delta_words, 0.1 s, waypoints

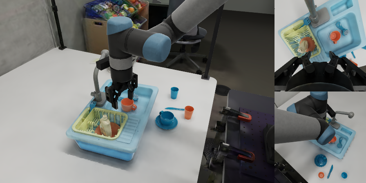R -54 472 589, 0 100 0, 68 0 73, 70. Camera 642, 0 59 81, 100 0 0

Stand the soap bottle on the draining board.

R left 62 up 22 near 55 cw 6 tipright 1 open 1
